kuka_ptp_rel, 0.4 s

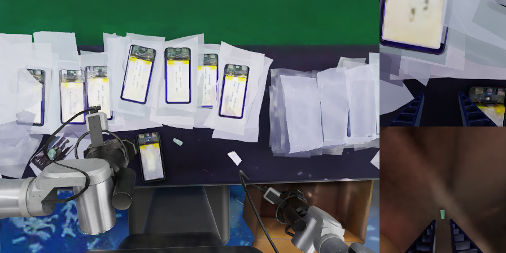R joints 7 -36 59 -40 0 2 -84, -68 -406 -229, 4 1 -100, 84 -55 3, 19. L joints -30 47 -73 -134 17 93 -9, 193 143 49, 27 4 -96, 18 -98 1, 47. Camera 290 -15 839, -8 -5 -100, -2 -100 5

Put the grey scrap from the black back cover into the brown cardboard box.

R: PTP_REL {A1 0.28, A2 0.06, A3 -0.60, A4 0.00, A5 0.35, A6 -0.05, A7 -0.21}
R: GRIP(20.4)
L: PTP_REL {A1 4.65, A2 4.52, A3 2.02, A4 -2.23, A5 -2.62, A6 0.14, A7 -6.39}
L: GRIP(52.0)
